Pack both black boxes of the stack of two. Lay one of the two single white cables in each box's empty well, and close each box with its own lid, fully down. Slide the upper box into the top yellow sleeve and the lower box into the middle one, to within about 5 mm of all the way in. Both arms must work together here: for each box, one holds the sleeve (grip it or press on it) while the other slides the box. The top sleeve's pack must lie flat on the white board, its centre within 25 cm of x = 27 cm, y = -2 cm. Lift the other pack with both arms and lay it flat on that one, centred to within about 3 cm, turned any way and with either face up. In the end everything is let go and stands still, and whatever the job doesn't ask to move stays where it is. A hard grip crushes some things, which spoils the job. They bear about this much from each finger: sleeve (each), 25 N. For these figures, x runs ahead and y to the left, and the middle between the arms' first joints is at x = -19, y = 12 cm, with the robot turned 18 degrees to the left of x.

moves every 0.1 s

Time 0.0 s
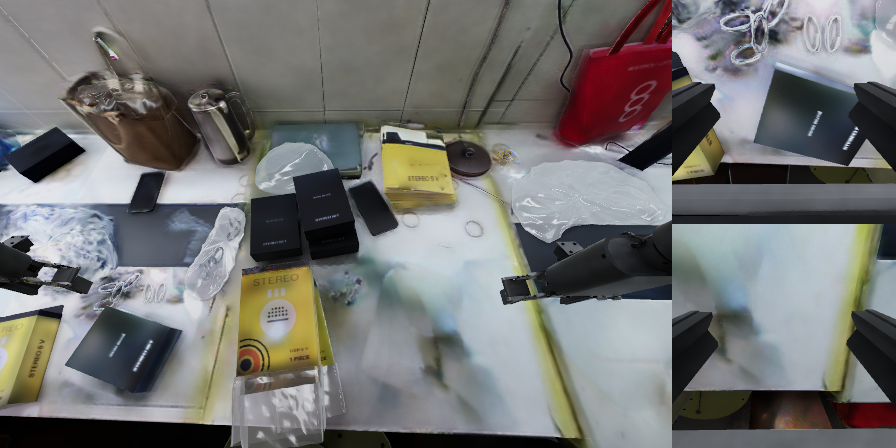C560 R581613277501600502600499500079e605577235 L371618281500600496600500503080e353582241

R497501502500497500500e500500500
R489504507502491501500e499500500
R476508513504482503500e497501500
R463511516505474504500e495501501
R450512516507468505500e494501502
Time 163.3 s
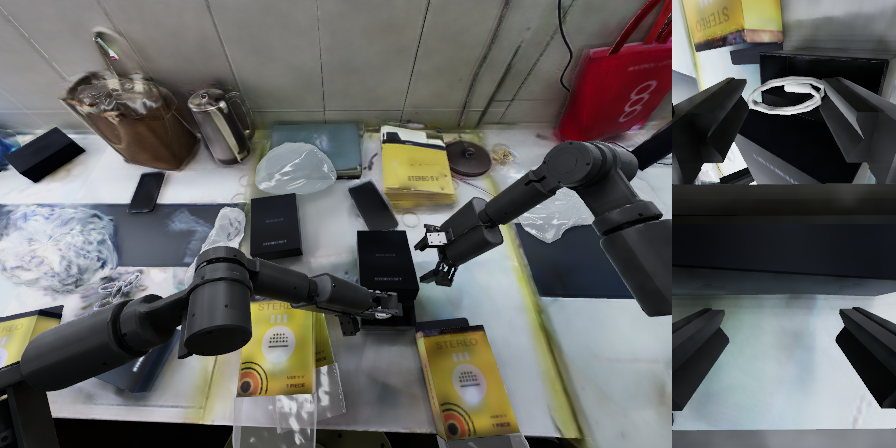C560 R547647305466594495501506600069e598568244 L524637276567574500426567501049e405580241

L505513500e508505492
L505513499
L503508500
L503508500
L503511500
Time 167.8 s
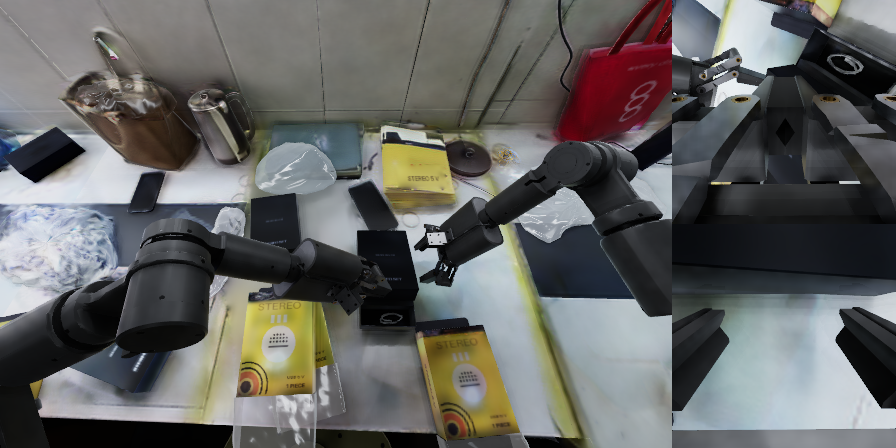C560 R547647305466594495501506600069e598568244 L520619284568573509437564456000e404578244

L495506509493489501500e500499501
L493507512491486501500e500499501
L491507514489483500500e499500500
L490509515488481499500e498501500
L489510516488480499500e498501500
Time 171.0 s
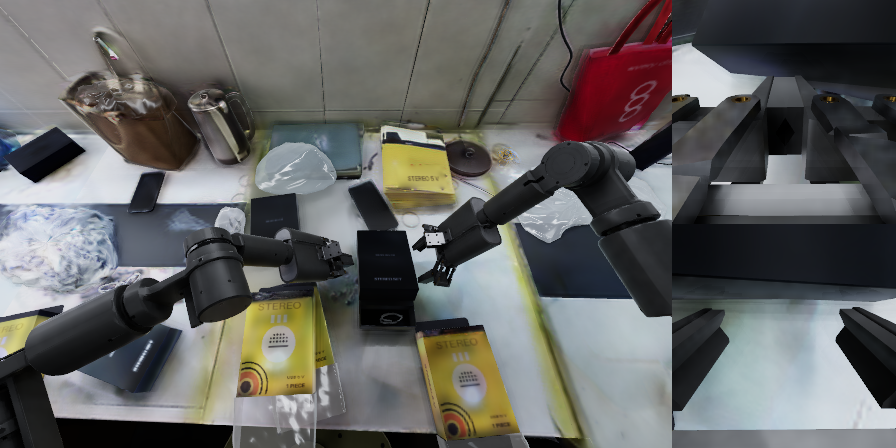C560 R545647305465594494501506600069e597568244 L505645306553581525526513404000e403580242

R491500500 L509500500
R491500500 L508500500
R491500500 L508500500
R495495497501500500500 L506494497
R497490494503500501500 L503489493
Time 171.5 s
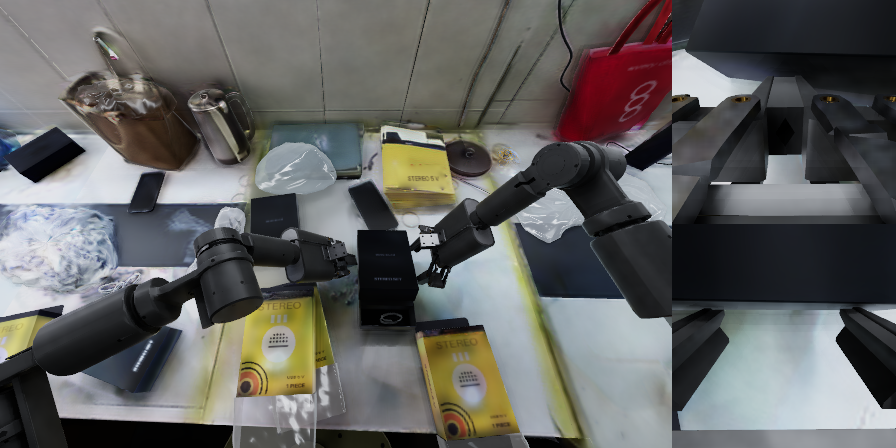C560 R543646304467594496503506600069e597569243 L507645307551582526525515404000e406579242

R498489492505499501500 L502487491
R499493494503499501500 L502491494
R499496491503499501500 L502495492
R498497488503499500500 L502496487
R498498486504499500500 L502497485
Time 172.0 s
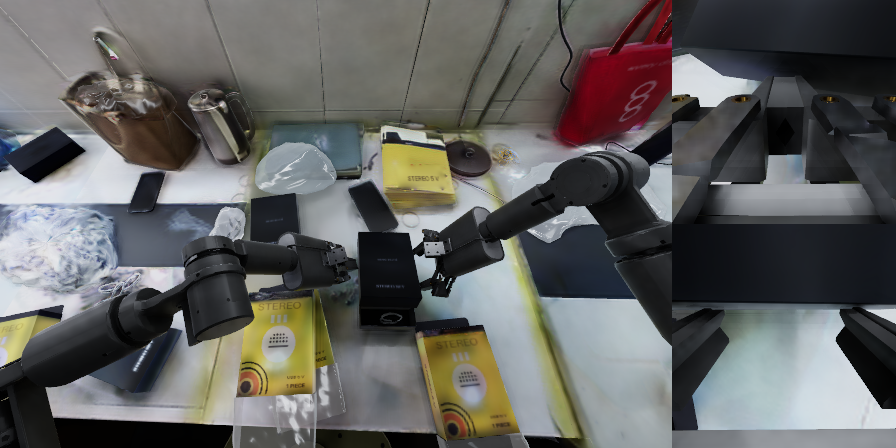C560 R543643300467594502502499600069e604572238 L507641302552581527526515404000e404582241

R498497486504499501500 L502497486
R499497486504499501500 L502496486
R498497486504499501500 L502496485
R498497486504499501500 L502497485
R498499487 L502498487500500502500
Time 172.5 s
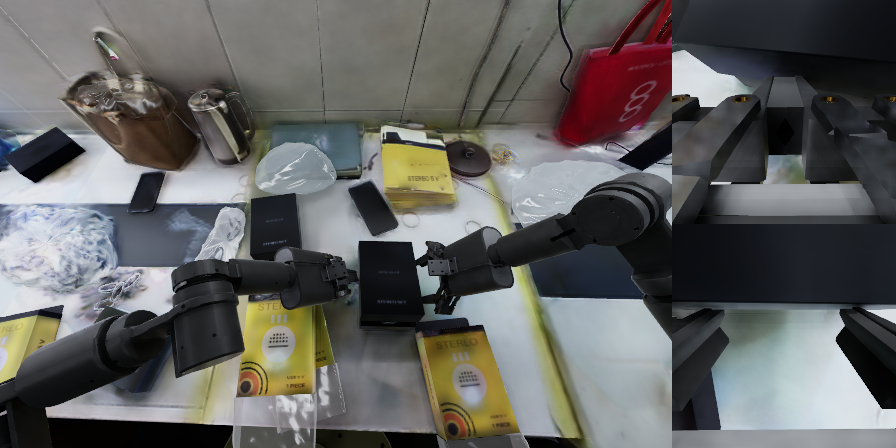C560 R543642293467594508502492600069e612576230 L507640295551582526526515405000e403585238

R498500489 L502499489500499504500
R498505492506499504500 L503503491500499503500
R497510494512499507500 L503508493500499503500
R498510494510499506500 L502508494
R499511496504500498500 L502508497499499501500e508502494
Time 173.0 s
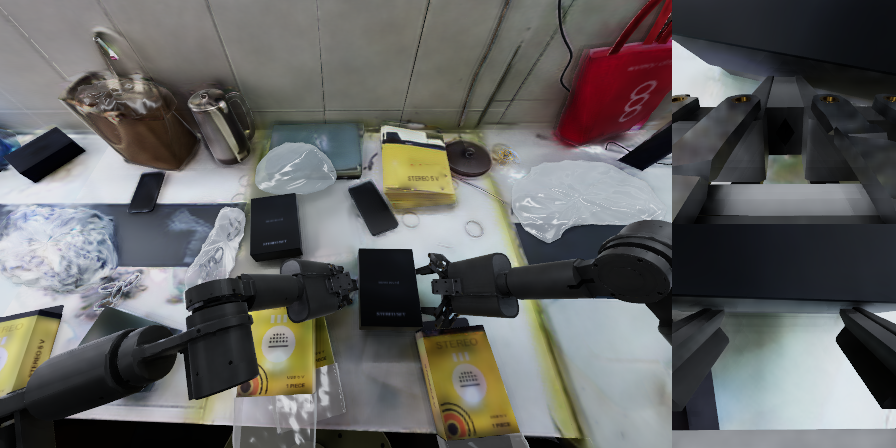C560 R543646289462591519503480598069e619579220 L507643291545585527526516405000e406585236

R499512499501501491500 L502511499497499501500e510499496
R498509500501501492500 L503509499497500501500
R498509500501501492500 L503509499497500501500
R499512500500501490500 L502512499496499501500
R498508500500501492500 L502509500497499501500
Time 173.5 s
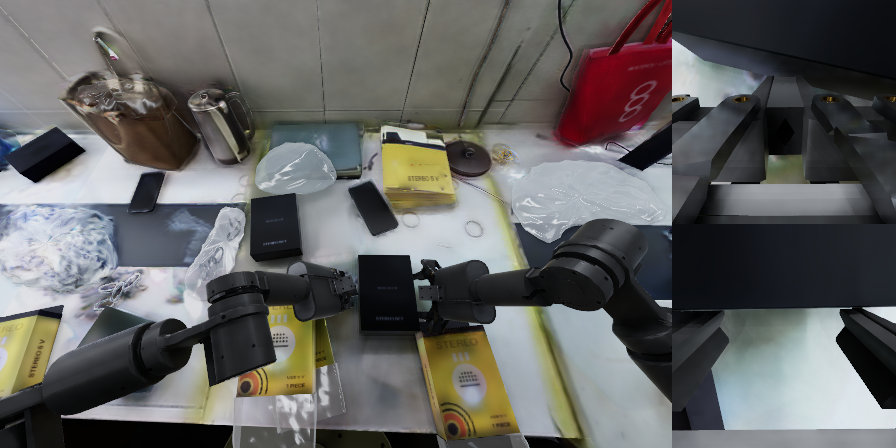C560 R544652289479596520501480598069e613581224 L507650290542588522527511404000e409584236

R503503500501500497500 L496503500
R510500500 L490499500
R512500500 L488499500
R509500501 L492500500
R503494501 L497495500e501504495
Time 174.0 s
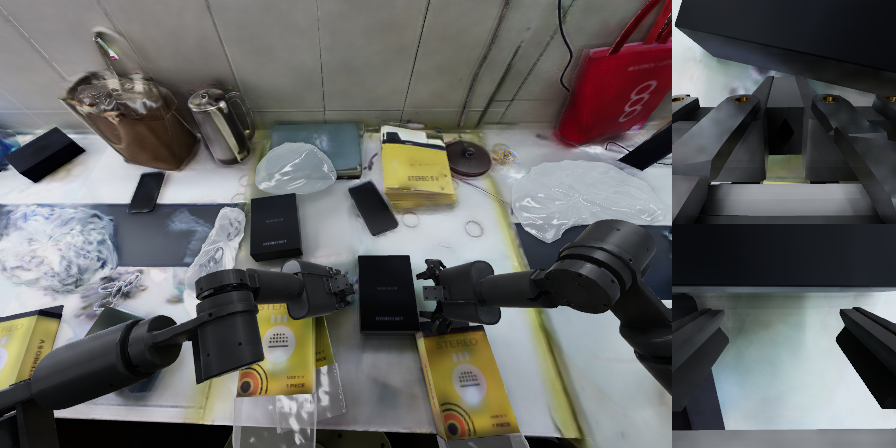C560 R546652289479596521501479598069e615580223 L504648290543587522527511404000e406584238

R500488500 L500489500e503502496
R500487499 L500487499
R500486501 L500487500
R500491501 L500493500
R500491501 L500492500
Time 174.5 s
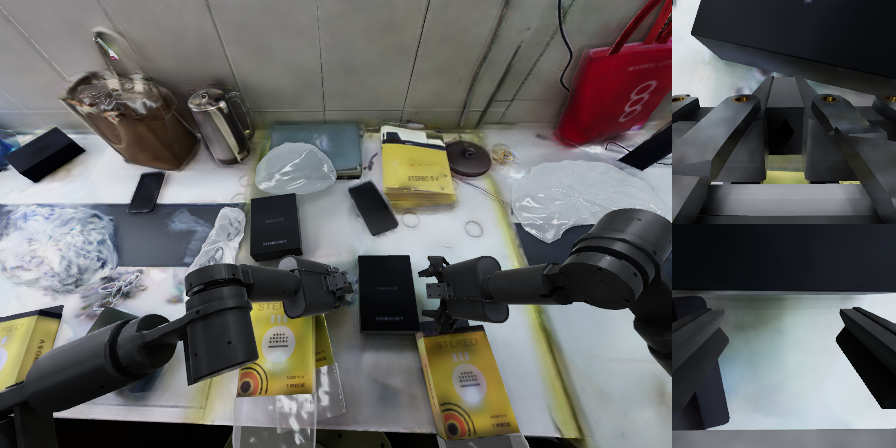C560 R546646288479596520500479598069e615578225 L504644290543588522527511404000e407584237

R500488500 L500489500
R500486500 L500487500
R500486500 L500487500
R500491501 L500492500
R500497501 L500497500
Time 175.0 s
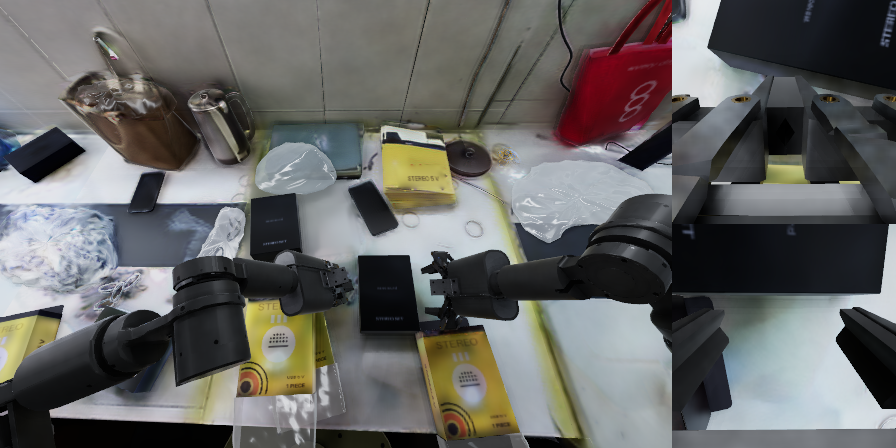C560 R546640289479596521500479598069e615576227 L504639290543588522527511404000e407582239

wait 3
R499500501e498500502
R497500504501496498500e495500504
R495500507502491497500e492499507
R493499510503488496500e489499509
R491499513504485495500e487498511
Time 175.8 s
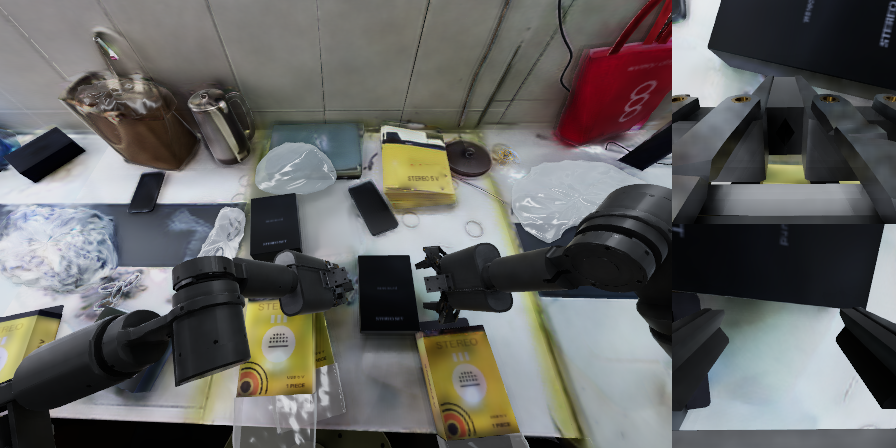C560 R544640292480596521485476596069e612576230 L504639290543588522527511404000e407582239

R489499516505482494500e484497513
R488498517505480493500e482496515
R487497517505478492500e480495516
R487496518505477491500e478494516
R487495518505477490500e478493516
